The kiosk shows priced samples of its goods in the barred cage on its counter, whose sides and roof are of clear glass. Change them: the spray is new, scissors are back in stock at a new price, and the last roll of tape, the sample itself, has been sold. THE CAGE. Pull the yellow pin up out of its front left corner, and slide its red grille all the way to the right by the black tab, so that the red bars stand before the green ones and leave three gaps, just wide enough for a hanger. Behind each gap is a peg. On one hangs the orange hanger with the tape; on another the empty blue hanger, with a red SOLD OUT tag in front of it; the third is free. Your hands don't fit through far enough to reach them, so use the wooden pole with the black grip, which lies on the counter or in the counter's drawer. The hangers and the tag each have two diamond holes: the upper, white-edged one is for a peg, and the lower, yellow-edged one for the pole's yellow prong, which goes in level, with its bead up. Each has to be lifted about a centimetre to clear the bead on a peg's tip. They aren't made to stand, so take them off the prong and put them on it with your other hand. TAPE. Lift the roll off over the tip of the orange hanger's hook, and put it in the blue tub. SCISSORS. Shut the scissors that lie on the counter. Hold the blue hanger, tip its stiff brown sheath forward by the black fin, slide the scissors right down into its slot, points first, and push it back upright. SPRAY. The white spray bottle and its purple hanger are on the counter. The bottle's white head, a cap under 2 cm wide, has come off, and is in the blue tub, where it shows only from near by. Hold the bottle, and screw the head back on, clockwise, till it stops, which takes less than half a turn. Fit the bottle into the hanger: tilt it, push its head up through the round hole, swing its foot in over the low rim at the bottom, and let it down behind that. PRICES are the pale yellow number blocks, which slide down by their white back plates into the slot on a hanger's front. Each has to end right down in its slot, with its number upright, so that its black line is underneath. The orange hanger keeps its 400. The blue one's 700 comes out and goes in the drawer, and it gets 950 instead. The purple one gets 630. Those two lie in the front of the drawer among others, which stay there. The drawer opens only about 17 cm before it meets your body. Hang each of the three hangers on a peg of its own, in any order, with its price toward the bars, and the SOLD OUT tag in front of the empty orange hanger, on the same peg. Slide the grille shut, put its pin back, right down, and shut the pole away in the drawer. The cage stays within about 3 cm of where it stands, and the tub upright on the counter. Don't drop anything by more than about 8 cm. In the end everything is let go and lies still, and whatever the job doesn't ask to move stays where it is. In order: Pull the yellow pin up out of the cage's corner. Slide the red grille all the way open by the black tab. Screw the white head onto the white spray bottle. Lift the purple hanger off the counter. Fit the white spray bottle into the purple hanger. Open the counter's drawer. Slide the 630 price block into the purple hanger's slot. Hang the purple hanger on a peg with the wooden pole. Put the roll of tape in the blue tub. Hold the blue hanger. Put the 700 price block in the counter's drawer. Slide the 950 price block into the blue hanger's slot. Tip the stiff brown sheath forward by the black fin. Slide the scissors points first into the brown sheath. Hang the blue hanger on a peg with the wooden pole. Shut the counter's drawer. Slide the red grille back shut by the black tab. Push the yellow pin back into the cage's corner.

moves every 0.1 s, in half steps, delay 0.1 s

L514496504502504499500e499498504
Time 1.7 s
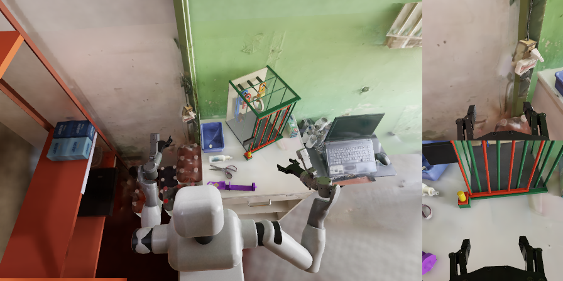C559 R591771381462557573590504543072e598773267 L428773425509527596600499491072e421797296

L555486513503514497500e499496515
L613474521505526496500e496490533
L661460521509538495500e495486546
L697454514511548494500e494480557
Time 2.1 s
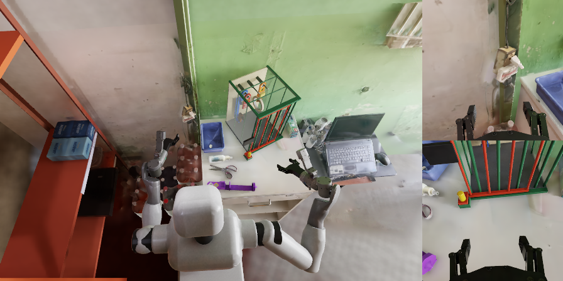C559 R591771381462557573590504543072e598773267 L449768428526523594597496474072e421796302

L719454498509554497500e495474565
L727462478508556499500e494468570
L724474458505558503500e492462570
L705494443502554506500e492458568
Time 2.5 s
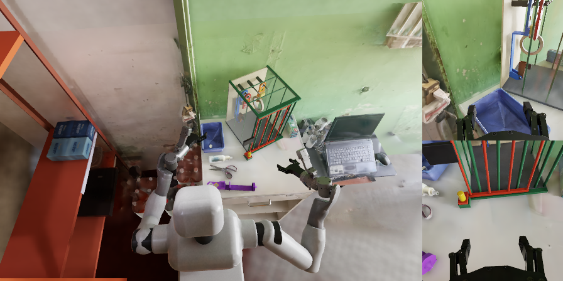C559 R591771381462557573590504543072e598773267 L489761425557517580582496443072e420791312

L679510435501548508500e490456565
L650526432499544511500e492456558
L617534439498536513500e493458549
L584538450498528511500e495462540
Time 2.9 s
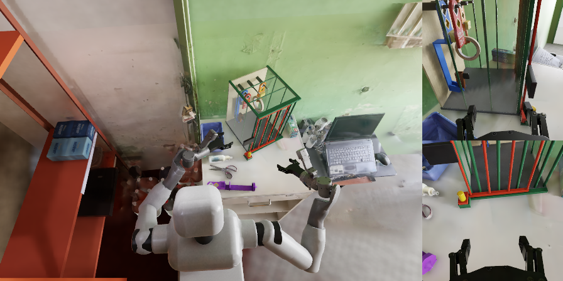C559 R591771381462557573590504543072e598773267 L524763412580520557558498419072e418783324

L557532464497520510500e495470529
L531524479498510507500e496482518
L512510492e498492507
L502506499
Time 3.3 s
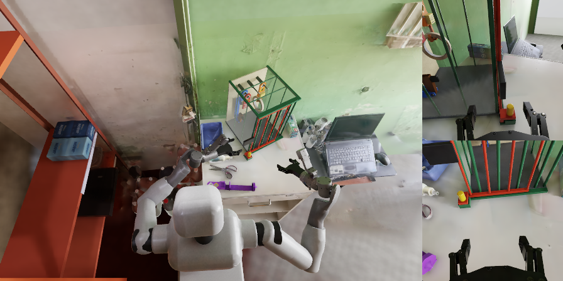C559 R591771381462557573590504543072e598774267 L534768405585525546548500412072e418778330

L499502503
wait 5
R497508505e494508502
R489532518503498503500e479526511
R470558537508494506500e458548525
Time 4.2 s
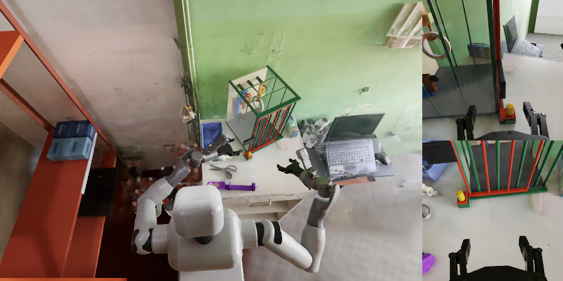C559 R591774382462557573590503544072e595777269 L534768405585525546548500412072e418777330

R441578556511488509500e439564540
R405580568512482511500e428568554
R376570576514476510500e423562564
R359548575517474507500e425550566
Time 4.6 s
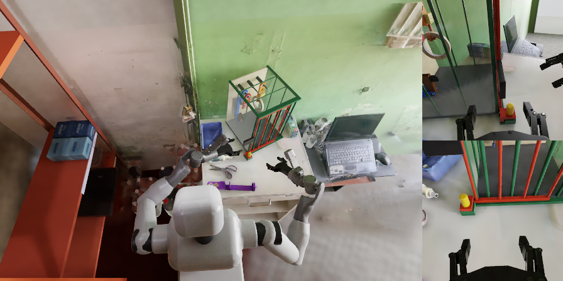C559 R574790395451549573584503554072e584787276 L534768405585525546548500412072e418777330

R369528561515476506500e437536557
R409510537510482503500e458520539
R461500515505492503500e482508517
R491498505
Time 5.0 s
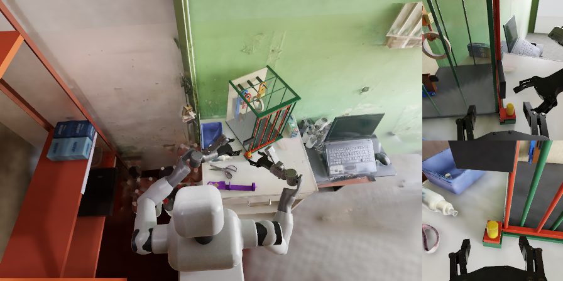C559 R556794403442543569577500564072e575793285 L534768405585525546548500412072e418777330

hold
hold
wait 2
R500498500500500500461 L509500501500500500460
R500498500500500500461 L518502502500502500460
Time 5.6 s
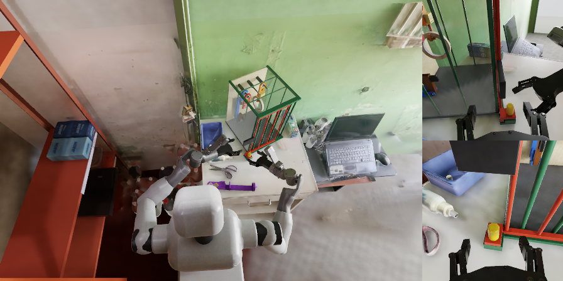C559 R556794403442542569577500564066e575793285 L534768405585526546548500412067e418777330

R500498500500500500473e526488489 L524500502500502500460
R500500500500500500493e533486485 L522500503500502500460
R503508495 L515498501500500500470
R494506502 L513498500500500500487
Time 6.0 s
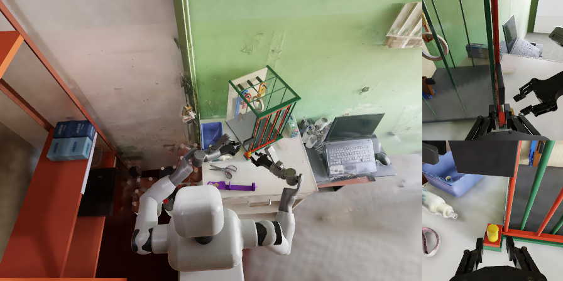C559 R556794403442542569577500564034e577792284 L538769406585526546547500412000e421777332

R491506510 L513498500
R489506512e522488497 L513500500
R493504511e528486495 L511500501
R496508506 L508498499
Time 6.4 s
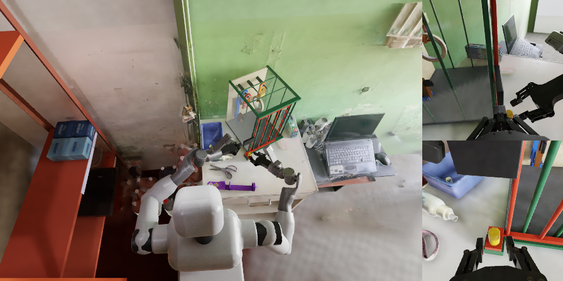C559 R554795405442542570577500564034e578791284 L540769406585526546547500412000e422777332

R494508506 L504498499
R494506508
R494504508
R494502508 Le494492506
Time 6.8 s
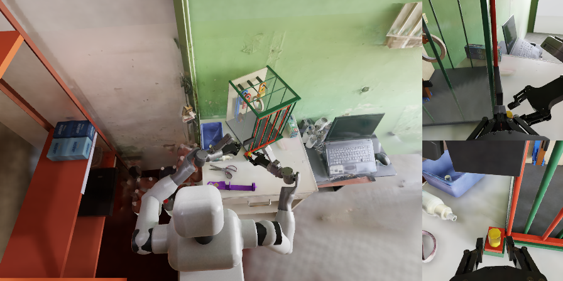C559 R553797406442542569576500564034e579791285 L540769406585526546547500412000e423776332

R496502508 Le494492506
R497502505e518492496
R497502505e518492496
R497506505
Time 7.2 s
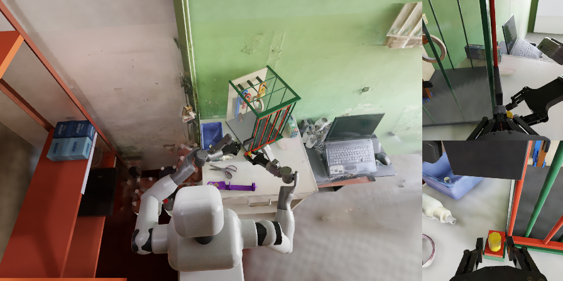C559 R552797407441542569577500564034e579791285 L541769406585526546547500412000e422776333

R496506506
R496504508
R496502508
R496502508
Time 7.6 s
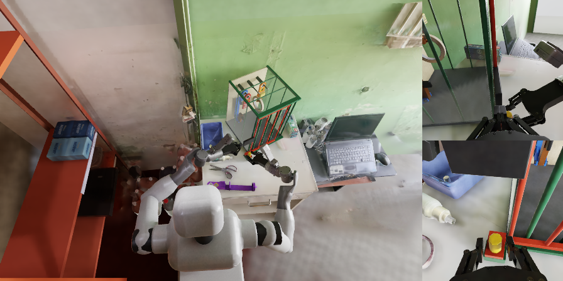C559 R551798408441542569576500565034e579791286 L541769406585526545547500412000e422776333

R496504508
R499502504500500500466
R501500502500500500466
R503500501500502500479
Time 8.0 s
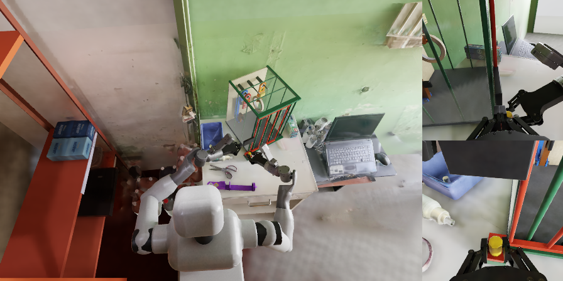C559 R551798409441542569576500565019e579791287 L541769406585526546547500412000e422775333

R503500501500502500483
R500500500500500500483
R499500498500500500483
hold
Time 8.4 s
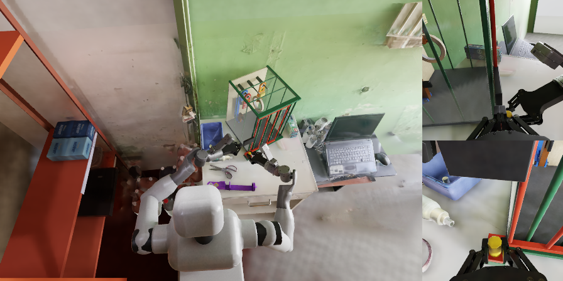C559 R551798409442542569577500564018e580790287 L541769406585526546547500412000e422775333

hold
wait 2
R500498500
R500494500
R503492501
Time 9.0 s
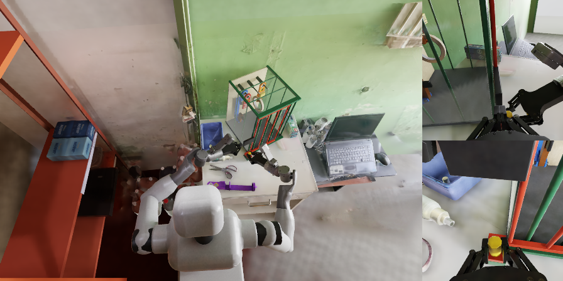C559 R551798409442542569577500564018e580790286 L541769406585526546547500412000e422775333

R503492501
R500488500
R500484500
R501480502
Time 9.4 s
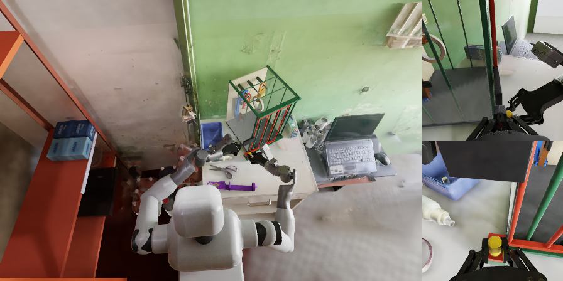C559 R551797409442543569577500564018e581790287 L541769406585526546547500412000e422775333

R501480502
R501480502
R501480502
R501476502
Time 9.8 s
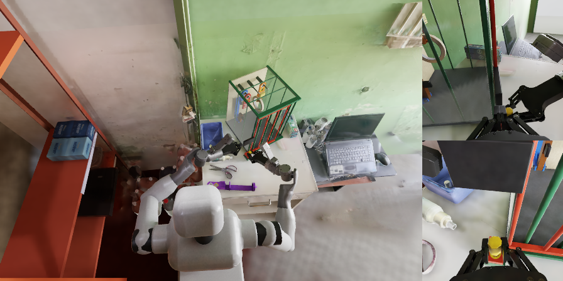C559 R551794409442543569577500564018e581790287 L541769406585526546547500412000e422775333

R501474502
R501482502
R501490502
R500496500
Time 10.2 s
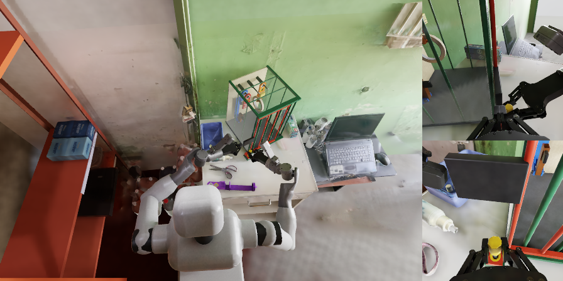C559 R551791409442543569577500564018e582789288 L541769406585526546547500412000e422775333

R500496500
hold
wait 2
L506500504
L511500507
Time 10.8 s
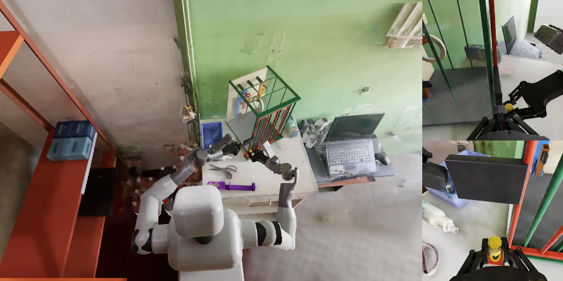C559 R551791409442542569577500564018e582789288 L541769406585526546547500412000e422775333

L515500506
L515500506
L515500508
L515500508
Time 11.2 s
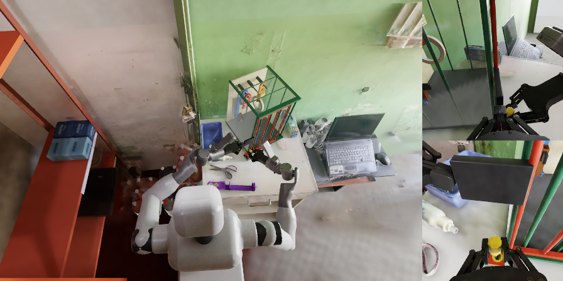C559 R551791409442542569577500564018e582789288 L543769408585526546547500412000e424775334

L515500508
L515500508
L515500508e504484513
L515500506e503484514
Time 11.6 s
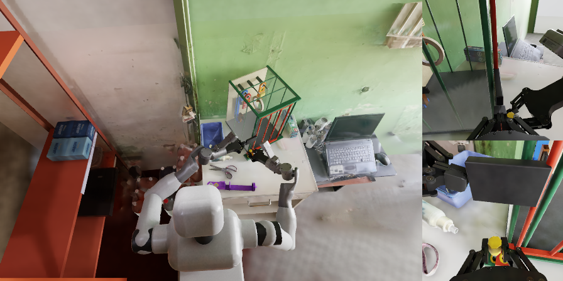C559 R551791409442542569577500564019e582789288 L546769409585526546547499412000e427773336

L510500503
L510500503
L513500506
L510500505
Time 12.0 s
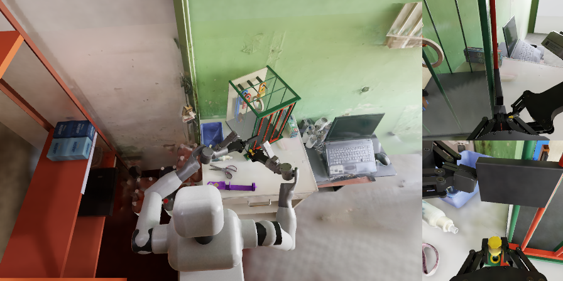C559 R551791409442542569577500564019e582789288 L548769410585526546547500412000e427772337

L504500501
hold
Le495494504
Le495494504
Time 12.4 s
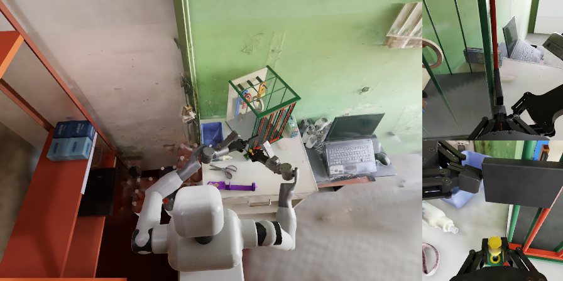C559 R551791409442542569577500564019e582789288 L549769411585526546547499412000e428771338

hold
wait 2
R501502502
R503504501
R502508499
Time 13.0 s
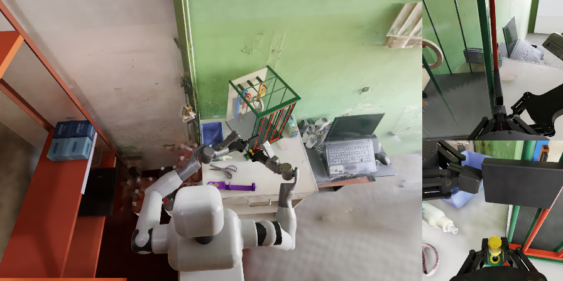C559 R551791409442542569577500564019e582789288 L549769411585526546547500412000e428771338

R500512500
R500516500
R500518500
R499518498
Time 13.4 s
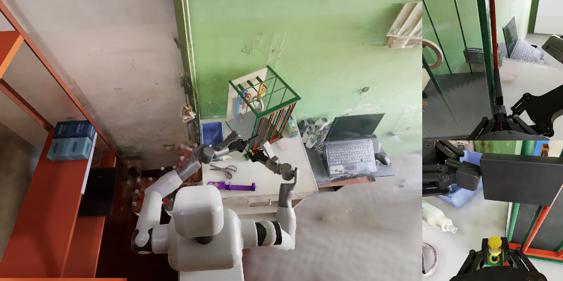C559 R551792409442542570577500564019e582789288 L549769411585526546547500412000e428770338

R499516498
R502512499
R502512499
R500514500
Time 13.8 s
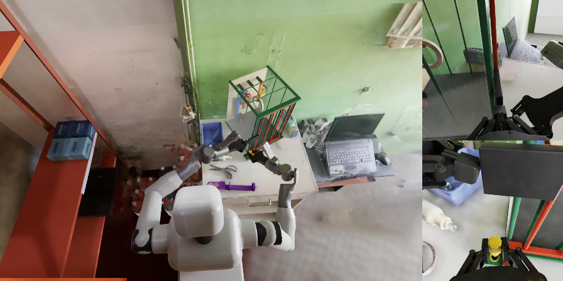C559 R551794409442542570577500564019e581790288 L549769411585526546547500412000e427770338

R499514498
R499514498
R502514499
R502514499
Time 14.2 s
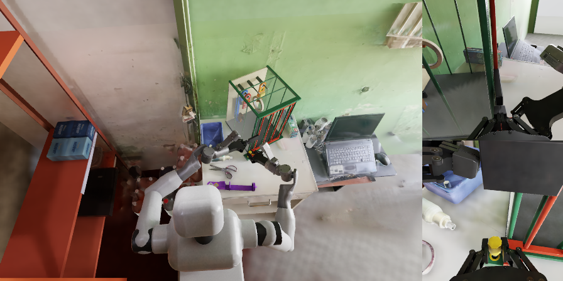C559 R551795409442542570577500564019e581790287 L549769411585526546547500412000e427770338

R500514500
R499514498
R500516500
R502518499
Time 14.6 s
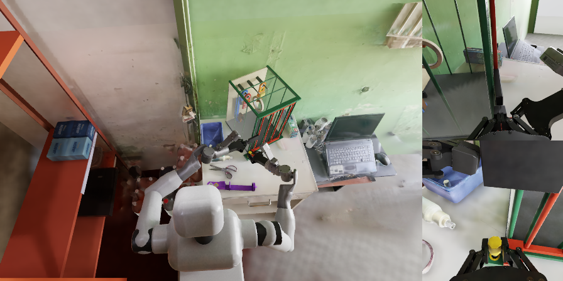C559 R551796409441541570576499565019e580790287 L549769411585526546547500412000e427770338

R502522499
R502522499
R501522497
R503516497
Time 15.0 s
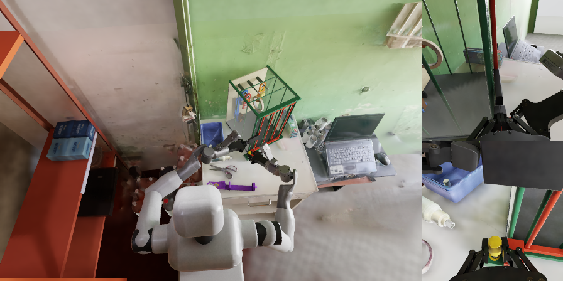C559 R551797409441541570576500565018e580790287 L549769411585526546547500412000e427770338

R502506499
R502506499
R502506499
R502504499
R502504499
R502504499
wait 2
R500504500
R500506500
R502506499
R500506500
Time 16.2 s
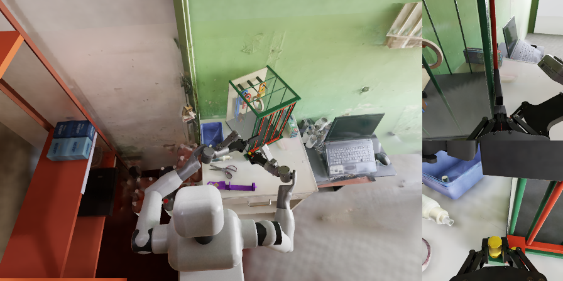C559 R551799409442542569576500564018e580790286 L549769411585526546547500412000e427770338

R500504500
hold
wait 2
R500502500500500500516 L490496495
R500502500500500500516 L482494491
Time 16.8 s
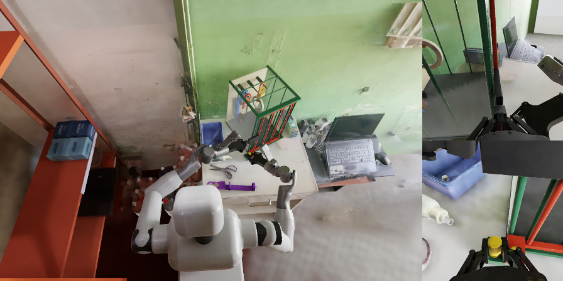C559 R551800409442542569577500564020e580790286 L548768410585526545547500412000e427771338

R500500500500500500513 L485494494
L484494495
L481494494
L482494496
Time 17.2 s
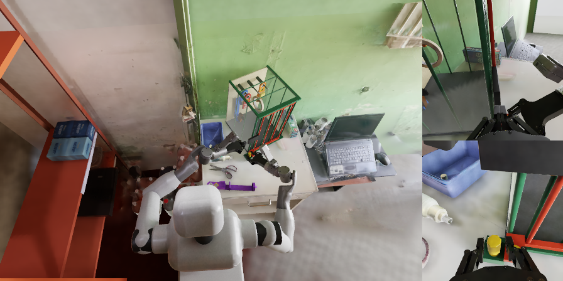C559 R551800409442542569577500564032e580790286 L545768408585526545547500412000e424771337

R503494495 L486494496
R506490492 L488494496e483494499
R507488489 L489496498e484494501
R508488491 L489496498
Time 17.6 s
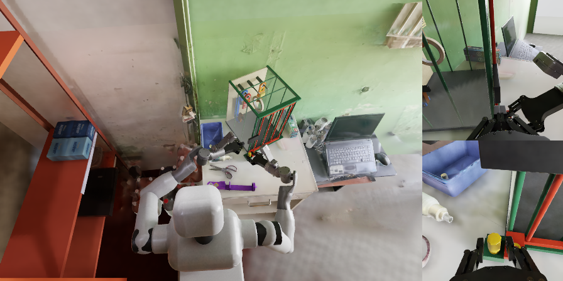C559 R552799408442543569577500564033e580790285 L543767407585526545547499412000e421771337

R506488492 L490494497
R504490494 L493496498
R504490494 L494496500
R504490492 L494496500
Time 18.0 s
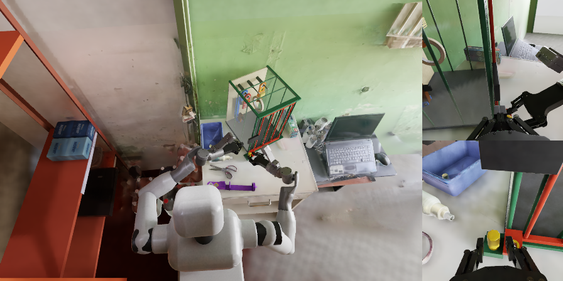C559 R553798407442543569577500564033e581790284 L542766406585526545547500412000e420771336

R504490492 L494496500
R502492493 L494498500
R504492494 L492498501
R504490494 L492498501
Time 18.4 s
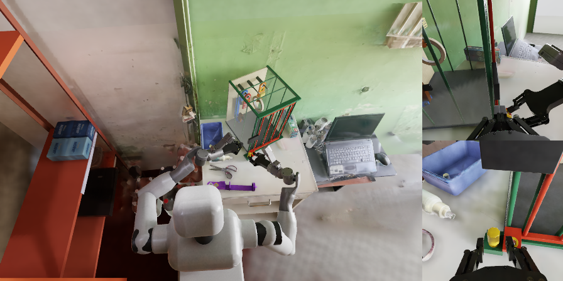C559 R554797405442543569577500564033e581790283 L541766406585526545547500412000e419771336

R504490494 L494496500
R502490493 L494496500
R502490493e515492493 L494496500
R504490494e515492493 L494496500
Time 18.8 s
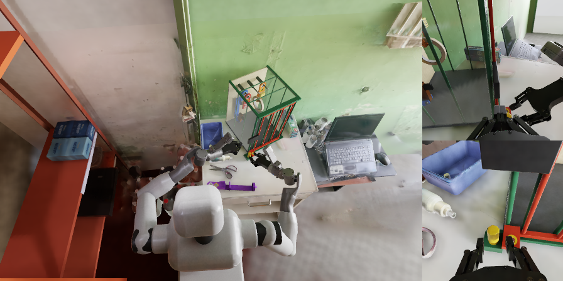C559 R555796404442542570577500564033e582789282 L540766406585526545547500412000e418771336

R504494494 L493496498
R501494496 L494498500
R499494496 L494498502
R499494498 L497498503
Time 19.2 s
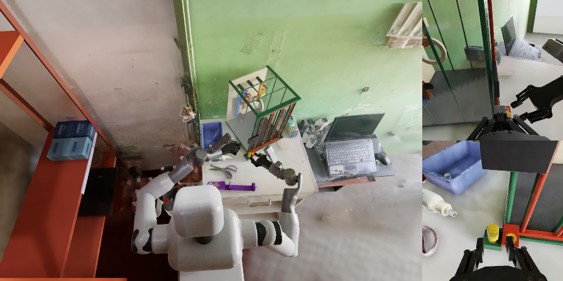C559 R556796404442543570577500564033e583788281 L540766405585526545547500412000e418771336

R499494498
R500494500
R497496499
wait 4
R497496499506496498521 L496502501498500501530
R493492498511490494521 L492506503498498501530
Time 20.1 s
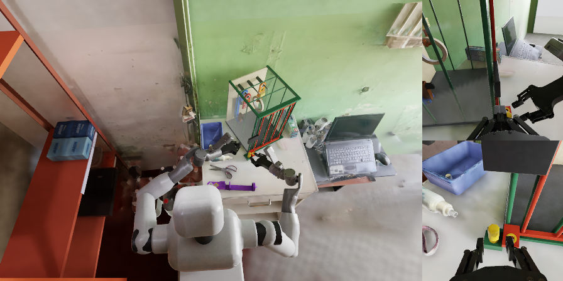C559 R555794403441541569576498565040e584788281 L539766405585526545547500412007e418771335

R490492495517484488513 L489508506497496503523
R487490494522482484500 L489508504497496503506
R487490492523480482500 L491504503497496503500
R485490492523478482500e529480499 L491506503497496503500
